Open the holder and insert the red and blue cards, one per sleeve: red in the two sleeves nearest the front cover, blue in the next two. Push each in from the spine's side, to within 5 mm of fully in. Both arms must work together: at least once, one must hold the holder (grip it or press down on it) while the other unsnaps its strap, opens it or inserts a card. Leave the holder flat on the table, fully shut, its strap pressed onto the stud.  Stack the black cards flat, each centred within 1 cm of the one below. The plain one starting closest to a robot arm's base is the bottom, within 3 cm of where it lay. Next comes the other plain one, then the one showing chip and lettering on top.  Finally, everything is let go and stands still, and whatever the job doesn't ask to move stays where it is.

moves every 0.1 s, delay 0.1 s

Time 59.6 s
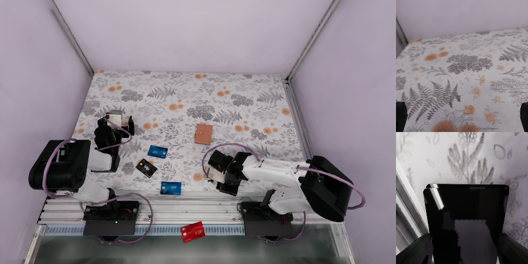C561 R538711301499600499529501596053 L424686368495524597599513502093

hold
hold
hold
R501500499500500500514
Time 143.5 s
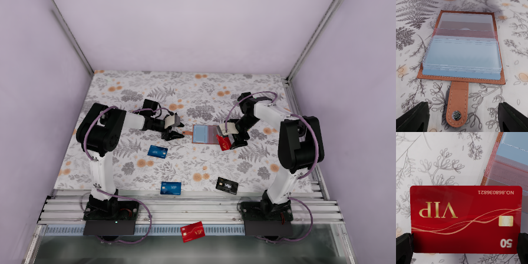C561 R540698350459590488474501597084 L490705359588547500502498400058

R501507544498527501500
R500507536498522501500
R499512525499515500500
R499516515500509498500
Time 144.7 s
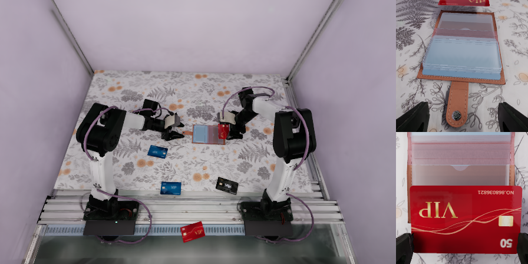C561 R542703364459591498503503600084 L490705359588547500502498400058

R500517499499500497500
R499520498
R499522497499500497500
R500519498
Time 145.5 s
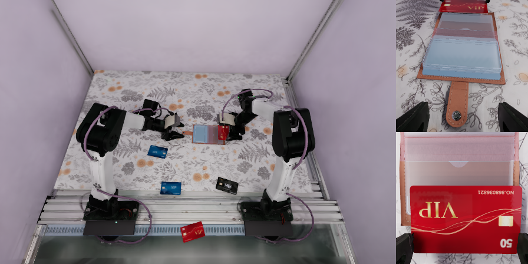C561 R542706364459591499503503600084 L490705359588547500502498400058

R499512498499500497500
R499511497
R500507498
R500503500
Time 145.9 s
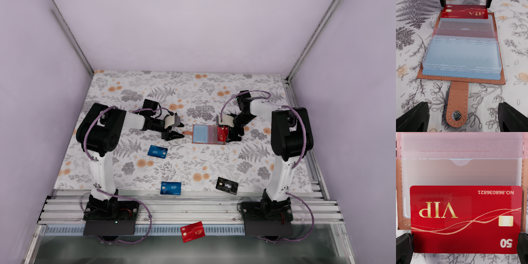C561 R541709363461592498503504600084 L490705359588547500502498400058

hold
hold
hold
R500500500500500500514
R500500500500500500509
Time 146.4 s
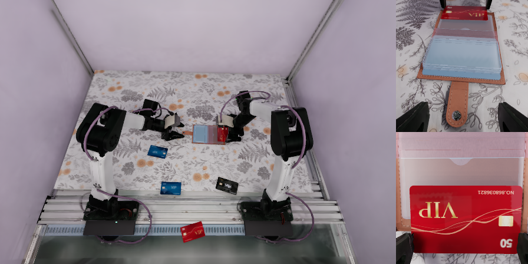C561 R541709363461592498504504600085 L490705359588547500502498400058

R500500500499500500508
hold
hold
R500498500
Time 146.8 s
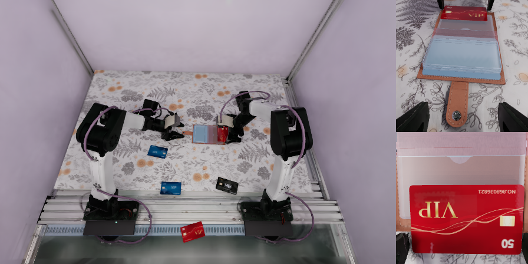C561 R542710363462592498504504600092 L490705359588547500502498400058

R500497500500500507500
R500497500501500513500
R501496500501500519500
R501497499501499524500
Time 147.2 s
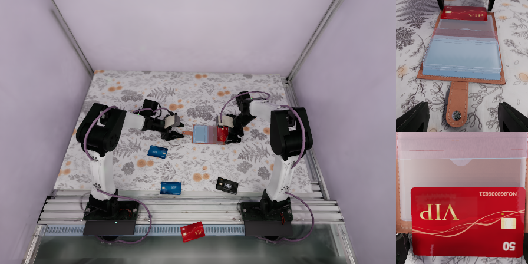C561 R541710363458591497504505600092 L490705359588547500502498400058

R500496499502499525500
R498496499502498526500
R496496499503498527500
R496496499503498527500
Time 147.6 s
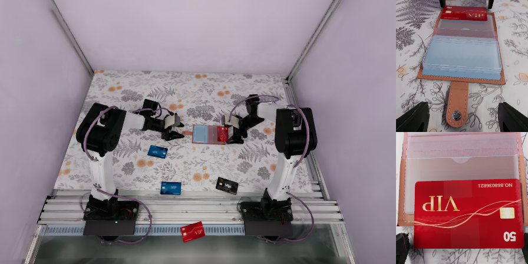C561 R543710363441581499505505600092 L490705359588547500502498400058

R496499499502498521500
R496502499502498514500
R496502498502498509500
R498502498501499506500
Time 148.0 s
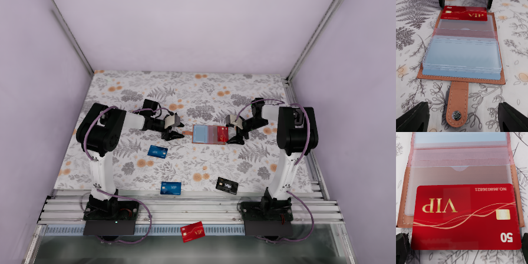C561 R544710364429570500504504600092 L490705359588547500502498400058

R499502497500499504500
R499502496499499504500
R500501496499500503500
R500501497499500503500
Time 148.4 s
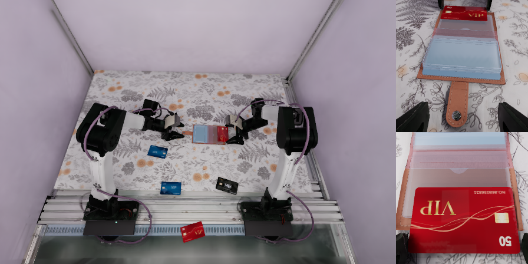C561 R543710364427569500503503600092 L490705359588547500502498400058

R500501497
R500501497
R501501497
R501501498
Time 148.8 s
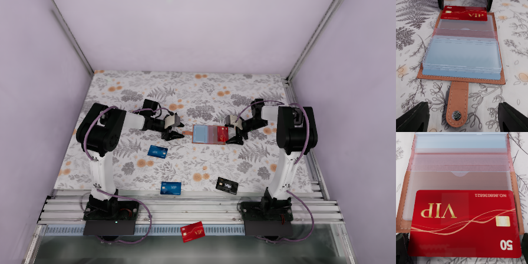C561 R543710364426567500502502600092 L490705359588547500502498400058

R501501498
hold
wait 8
R501501499500500500495
R501501499499500500495
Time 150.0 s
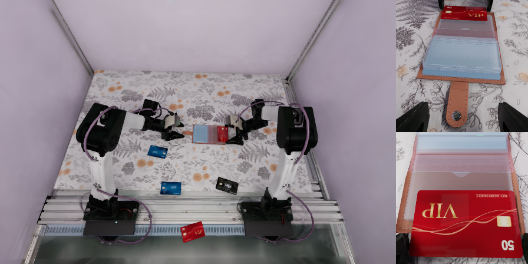C561 R543710364425566500502502600092 L490705359588547500502498400058

R501501499500500500492
R501501500500500499492
R500501500500500499492
R500501500500500499492
